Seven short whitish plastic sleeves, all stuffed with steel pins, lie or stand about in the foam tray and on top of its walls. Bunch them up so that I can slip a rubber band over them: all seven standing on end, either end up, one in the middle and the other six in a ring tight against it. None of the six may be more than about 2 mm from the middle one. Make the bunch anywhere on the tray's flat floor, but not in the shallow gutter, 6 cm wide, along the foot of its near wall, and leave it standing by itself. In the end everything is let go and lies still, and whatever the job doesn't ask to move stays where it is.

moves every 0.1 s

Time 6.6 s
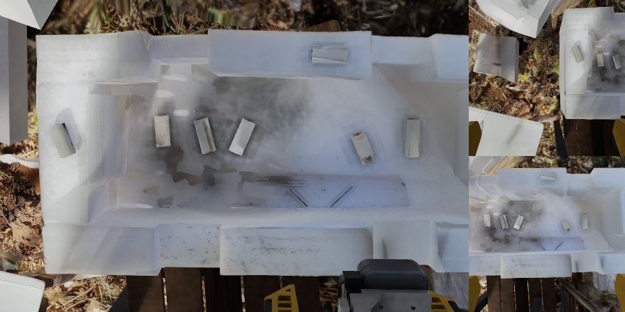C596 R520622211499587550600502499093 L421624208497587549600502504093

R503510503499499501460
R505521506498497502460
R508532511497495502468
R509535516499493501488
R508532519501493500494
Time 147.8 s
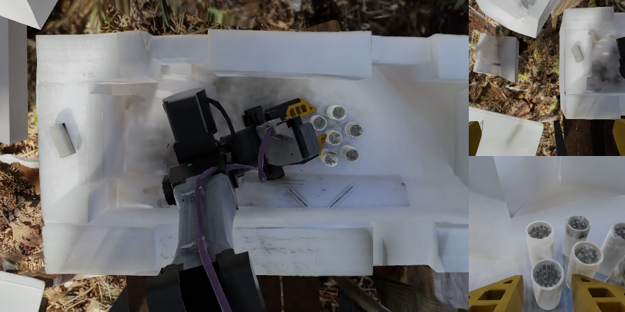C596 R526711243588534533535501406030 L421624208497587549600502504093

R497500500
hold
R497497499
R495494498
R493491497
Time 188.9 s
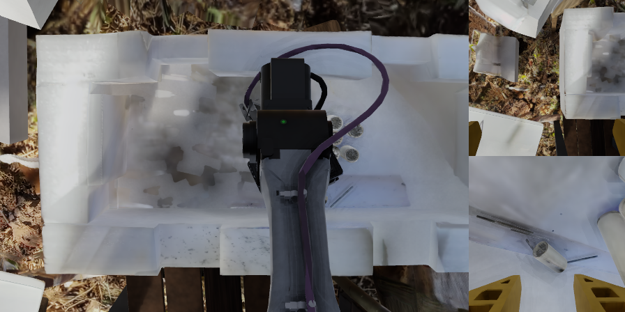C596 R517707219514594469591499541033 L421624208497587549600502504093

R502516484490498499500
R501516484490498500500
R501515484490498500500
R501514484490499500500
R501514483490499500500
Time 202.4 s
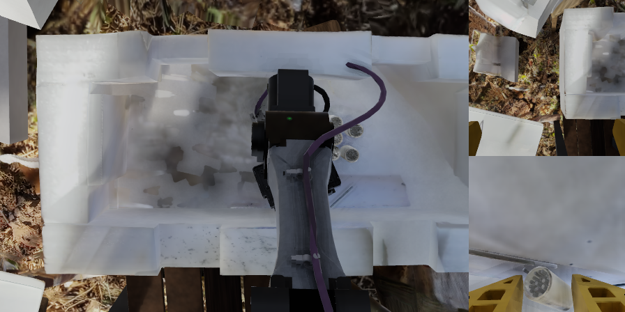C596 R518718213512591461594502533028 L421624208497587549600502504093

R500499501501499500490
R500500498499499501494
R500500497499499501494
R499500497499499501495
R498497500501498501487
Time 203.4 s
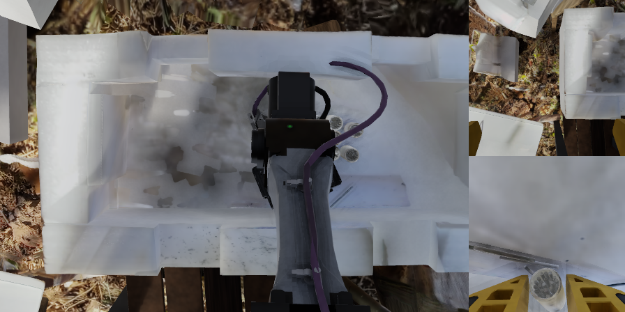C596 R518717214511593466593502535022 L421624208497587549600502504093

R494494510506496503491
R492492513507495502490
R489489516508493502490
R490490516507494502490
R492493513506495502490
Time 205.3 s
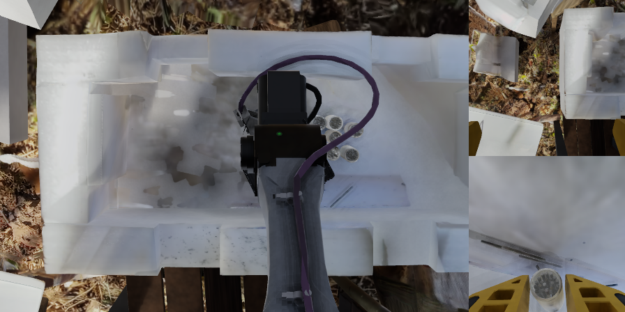C596 R514714218510596474591502542021 L421624208497587549600502504093

hold
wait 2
R499491502501502501490
R497481504503504502490
R497478505505507502490
R499478502506510503490
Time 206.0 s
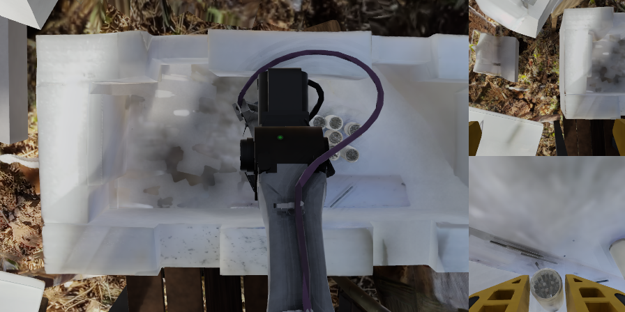C596 R513709222507598481592501540021 L421624208497587549600502504093

R501483498505512503490
R502488495504513504490
R503490494506517504490
R503490496509521504490
R503491501512523504490
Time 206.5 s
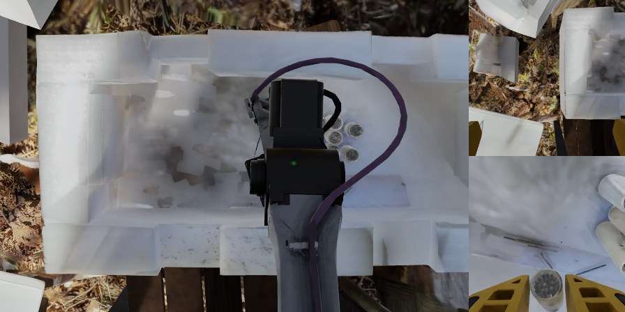C596 R513702223501600491597502525021 L421624208497587549600502504093

R502492508515524504490
R502496511516525503490
R503499512517526502490
R502500514517526501490
R503500516518526500490
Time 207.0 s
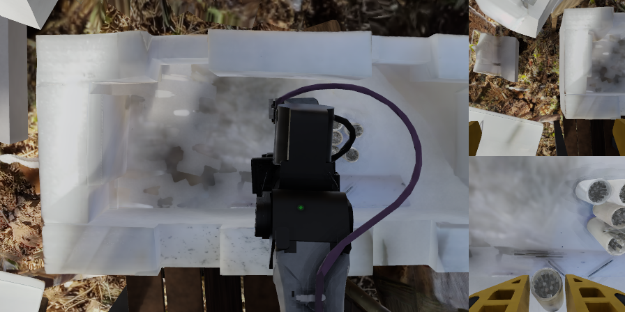C596 R512698226498599510600502498021 L421624208497587549600502504093

R503499519519526498490
R505499520519527497490
R504499520519527495490
R506499521519527494490
R508499520519528492490
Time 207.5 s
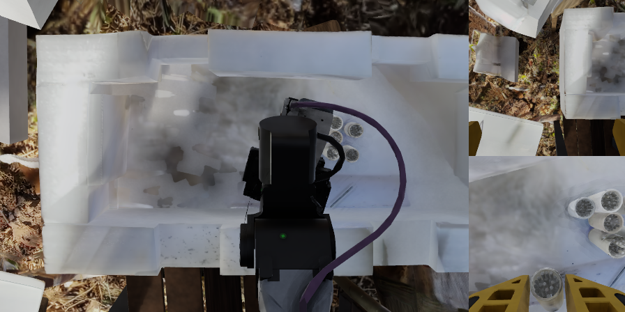C596 R510698232505596528596504471021 L421624208497587549600502504093

R510498521520528491490
R511498520520529489490
R512498519519529488490
R513498517519529487490
R514501515519530486490
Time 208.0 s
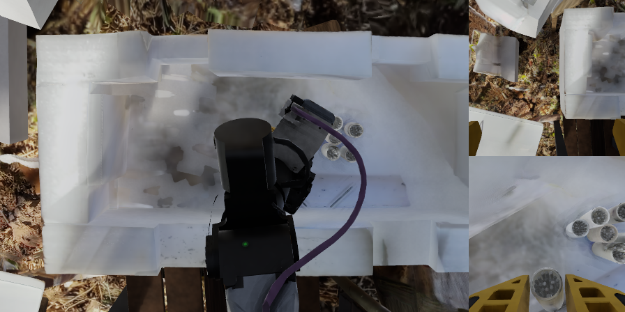C596 R510696238521589541586503449021 L421624208497587549600502504093

R515506510517530485490
R515511506515530484490
R516514501513530483490
R517512500514529482490
R517507500515529480490
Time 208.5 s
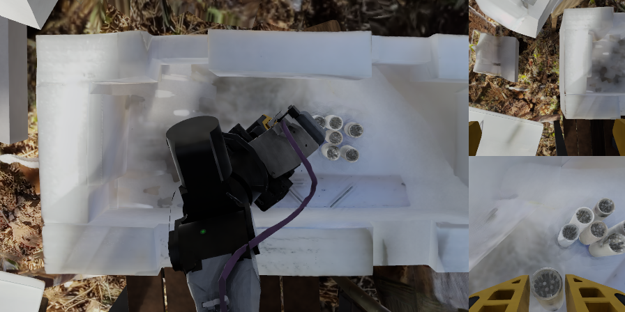C596 R511698240548576544566501425021 L421624208497587549600502504093

R517503499516528479490
R518503493514527477490
R519505484512527475490
R521506479509525475490
R521505477507522475490
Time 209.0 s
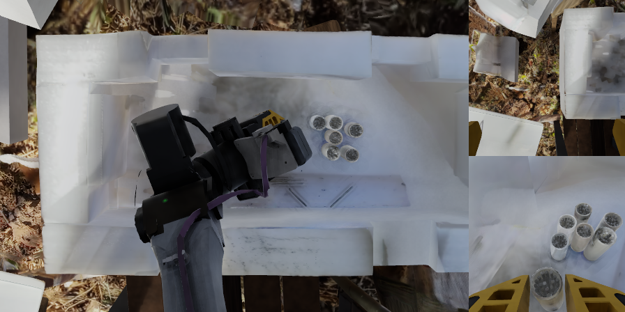C596 R514699241572558538543506410021 L421624208497587549600502504093

R521503476504518477490
R521503476503514479490
R521507480500509482490
R521511485498506485490
R519514490497503488490
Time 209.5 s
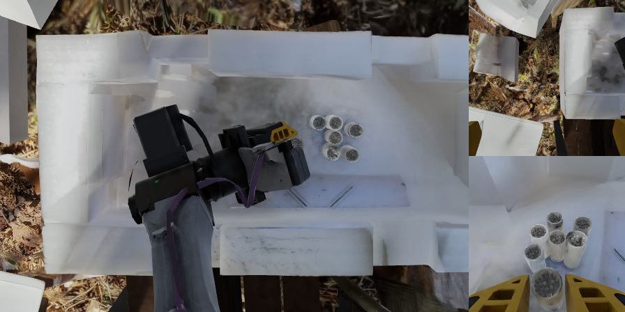C596 R518700237582548530530507405021 L421624208497587549600502504093

R518515492497502489490
R518514494498501490490
R518515494497501490490
R518517492496501490490
R517517491495500490490
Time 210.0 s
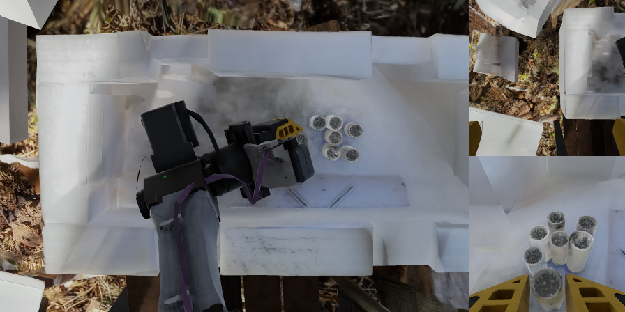C596 R520703238583547530529509405021 L421624208497587549600502504093

R516517490495500490490
R516516490495500490490
R515513490494501490490
R514512488494501490490
R514510488494501490490
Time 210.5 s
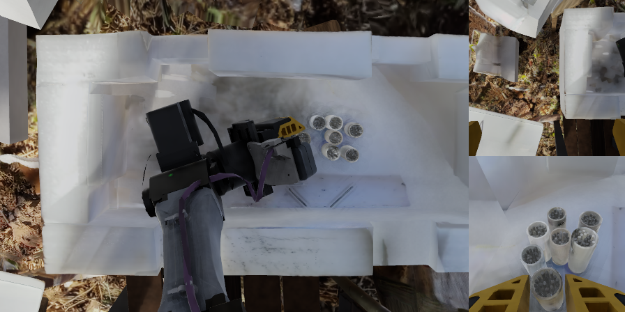C596 R521705238583547530529509405021 L421624208497587549600502504093

R513509489495500490490
R513509489495500490490
R513509488494501490490
R512507489495501491490
R508502493497500494490
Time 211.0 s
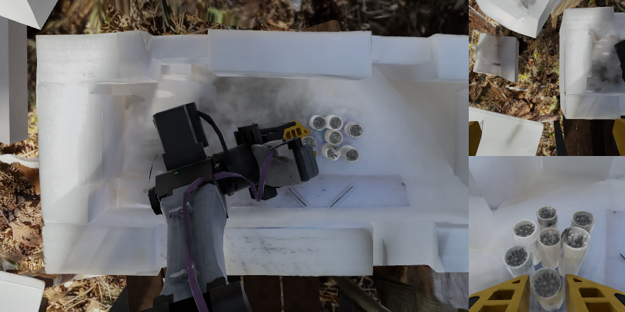C596 R523708236586543528529504404021 L421624208497587549600502504093

R505498496499500496490
R501497500
R500497502
R499499502
R499499502
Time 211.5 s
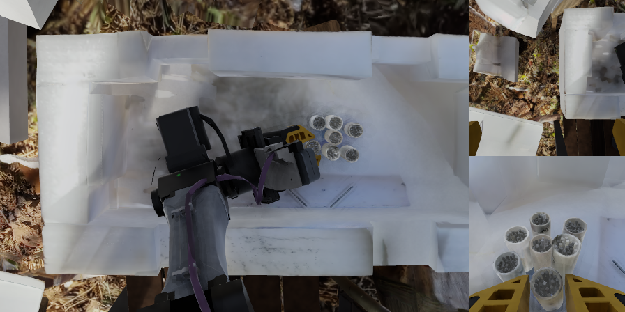C596 R525707235587540528530502404021 L421624208497587549600502504093

R499500502
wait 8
R500502501
R501504501
R501505500
R502506499
R502507498
R502507497
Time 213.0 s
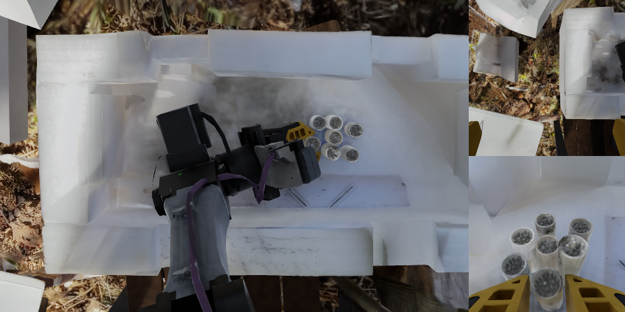C596 R525707236587540529529505405020 L421624208497587549600502504093

R502507496
R502507496497500500490
R502507495496500500490
R502507495496500500490
R501506496497500500490
